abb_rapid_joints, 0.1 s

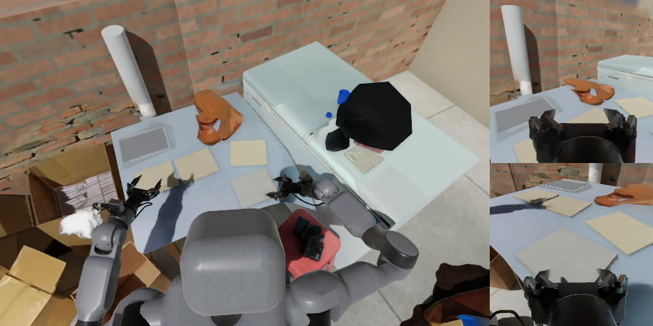R joints -14 27 -37 82 51 -8 -40, 561 -191 33, 40 72 -56, 87 -49 -1, 88. L joints 76 -46 -49 -122 -50 34 6, 536 313 218, 92 -28 -26, -28 -96 2, 88. Camera -93 -50 1184, 57 -2 -82, -6 -100 -2
T_ROB_R: MoveAbsJ [-13.9,27.5,-37.0,82.5,50.7,-7.7,-39.6], vmax, fine, tool0;
T_ROB_R: g_MoveTo 87.8;
T_ROB_L: MoveAbsJ [76.0,-45.7,-48.8,-121.5,-50.3,34.3,6.4], vmax, fine, tool0;
T_ROB_L: g_MoveTo 87.8;

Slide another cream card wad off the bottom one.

T_ROB_R: MoveAbsJ [-12.3,28.8,-38.4,73.6,47.0,0.5,-51.7], vmax, fine, tool0;
